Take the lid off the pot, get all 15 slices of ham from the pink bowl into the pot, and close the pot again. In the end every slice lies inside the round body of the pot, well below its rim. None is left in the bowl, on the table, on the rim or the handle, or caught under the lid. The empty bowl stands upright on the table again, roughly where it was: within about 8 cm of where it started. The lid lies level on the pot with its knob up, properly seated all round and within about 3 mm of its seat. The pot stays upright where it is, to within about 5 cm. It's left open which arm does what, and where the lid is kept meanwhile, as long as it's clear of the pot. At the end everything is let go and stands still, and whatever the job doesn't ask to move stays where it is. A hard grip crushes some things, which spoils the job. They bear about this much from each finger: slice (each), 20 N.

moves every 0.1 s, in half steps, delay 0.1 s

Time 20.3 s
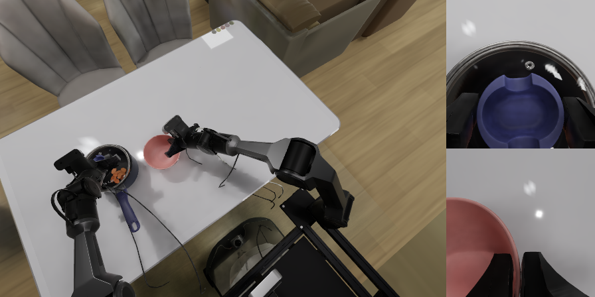C570 R454680325434570527555520581005 L400665296463575555582498557059

R510552503492504491497 L506512505
R510546503493504492497 L505512504
R510540503495504494497 L505512504
R510536503495504494497 L505510504
R510536503496502492497 L506510502
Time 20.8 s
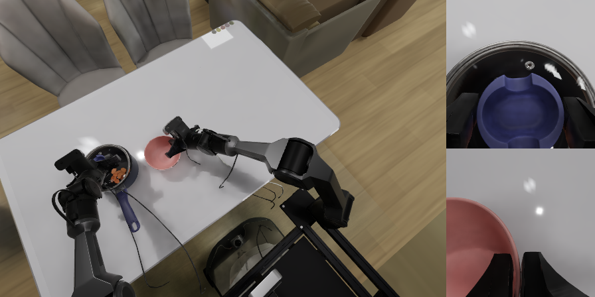C570 R454682325435571527556522580005 L400665297463575555582498557059

R512538501496500492497 L506510502
R512538501496500492497 L506510502
R509532502498500493497 L506510502
R507524500496502495497 L503506500
R506514499
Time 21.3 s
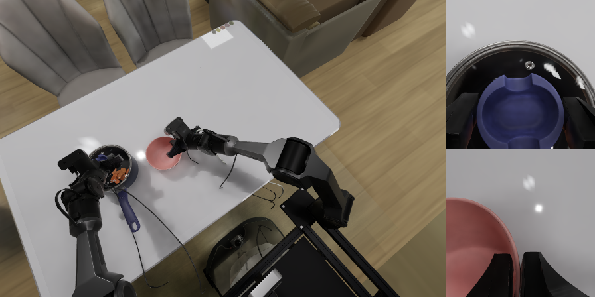C570 R455685326436572526557521579005 L401666297464575556583499556059

R506508499
R504504501
R503504500
R503504500
R503504500
R503504500
hold
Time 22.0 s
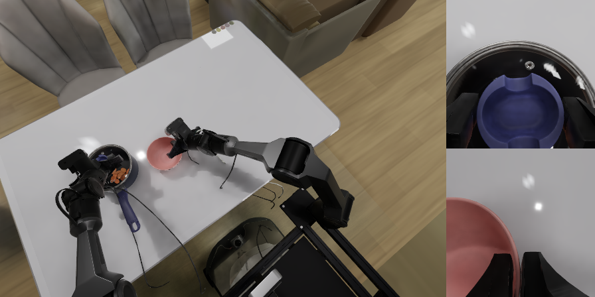C570 R455686326437573526558522579005 L401667297464575556583499556059

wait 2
R503502500501498498535 L500500500500500500528
R501502498501498498535 L500500500500500500528
R500500500501498498524 L500500500500500500522
R497496500500500500505 L500504500
R496494499 L498506499
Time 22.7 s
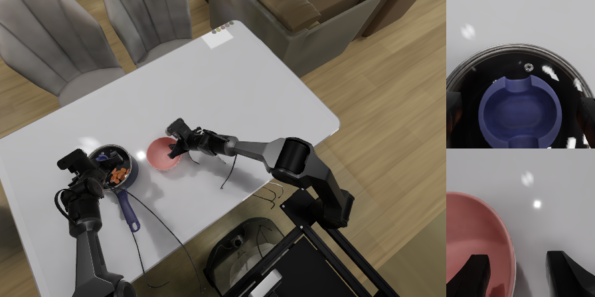C570 R456687325438574526558521579039 L401666297463574556583499556085

R496494499 L500506500
R494494501 L500506500
R501472498 L507488490
R509452494 L513470479
R524418488 L523442462
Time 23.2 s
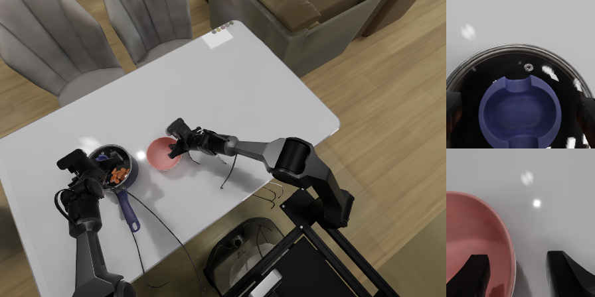C570 R456686325438574526558521579039 L401664297463574556583499556085

R535394483 L532422449498498499500
R543388479 L538414441
R548390478 L538414438495496496500
R536434484 L526452457494498498500
R521476491 L515488476492498497500
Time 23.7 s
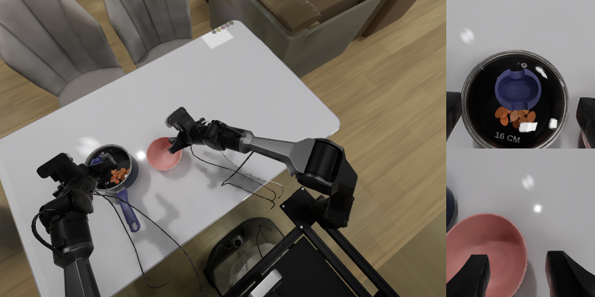C570 R462663323436573527557521579039 L407645288462572558582497557085

R511506495 L507512490492500497500
R507518498 L505520494492500497500
R504514498 L504518495494500498500
R503510500 L502518497494500498500
R501508498 L502516497
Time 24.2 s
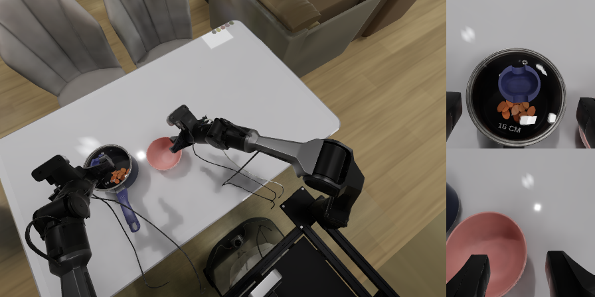C570 R464661322437573526557521579039 L408643286462573557582497557085

R501506498 L503514500
R500504500 L503512500
L502510501
L500508500
L500504500
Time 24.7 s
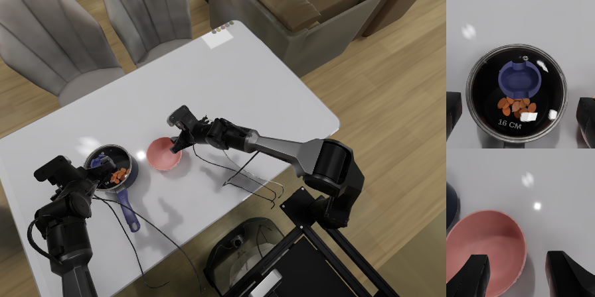C570 R464661322437574526558521579039 L408644286463574556582498558085

hold
hold
hold
hold
hold
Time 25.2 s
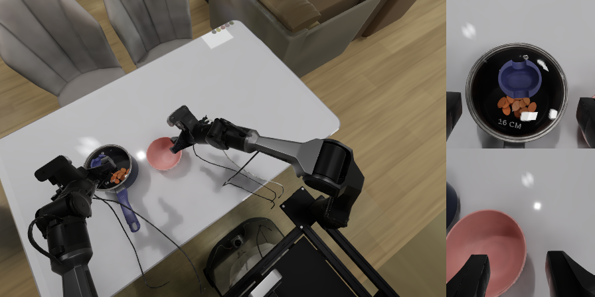C570 R464662322438574526558521579039 L408644286463574556582498558085

hold
hold
hold
hold
hold
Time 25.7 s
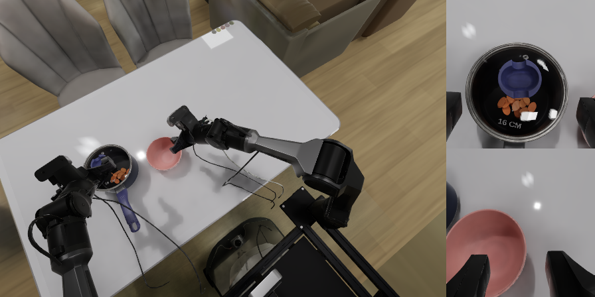C570 R464662322438574526558521579039 L408645286463574556582498558085

hold
hold
hold
hold
hold
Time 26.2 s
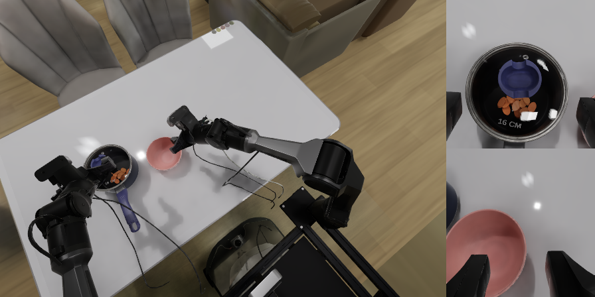C570 R464662322438574526558521579039 L408645286463574556582498558085

done
